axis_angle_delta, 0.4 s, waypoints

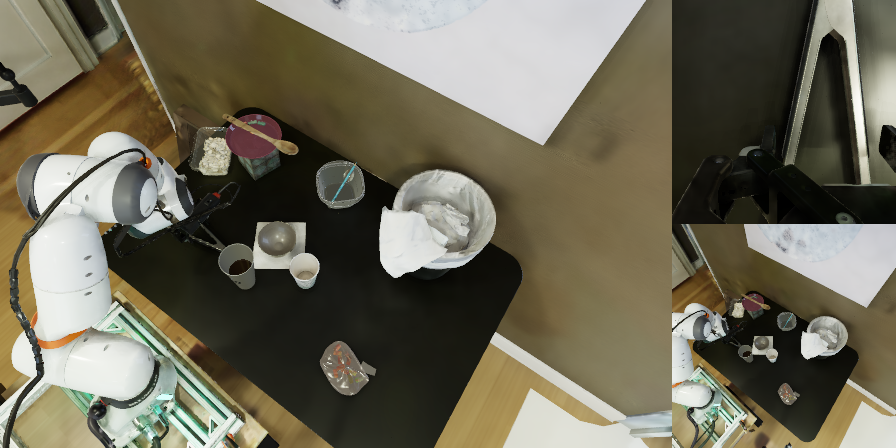R 396 276 21, 2 -13 -99, -99 -11 -1, 78. Camera 164 -451 1291, 38 28 -88, 63 -78 2

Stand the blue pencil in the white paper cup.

position: 2.6 -1.9 6.4; rotation: 0.11 -0.03 -0.99 3.4; gripper: 2.6
